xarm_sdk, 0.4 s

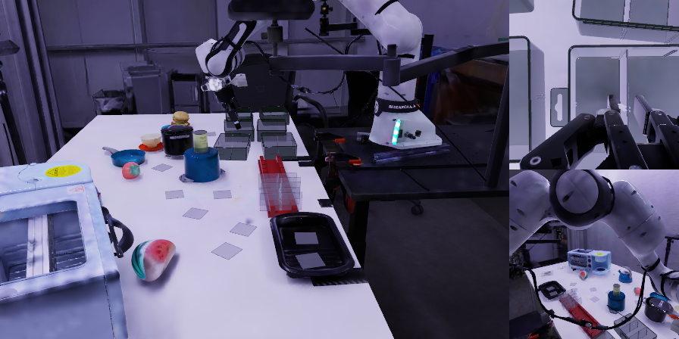R 491 -355 41, -36 -2 -93, -3 100 -1, 23. Camera 500 1313 534, -4 -92 -38, -100 5 0
arm.set_servo_cartesian([491.0, -355.1, 40.8, -179.6, -21.4, -178.7])
arm.set_gripper_position(218)

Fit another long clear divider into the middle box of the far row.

arm.set_servo_cartesian([491.5, -355.5, 50.8, -179.6, -21.3, -178.6])
arm.set_gripper_position(216)
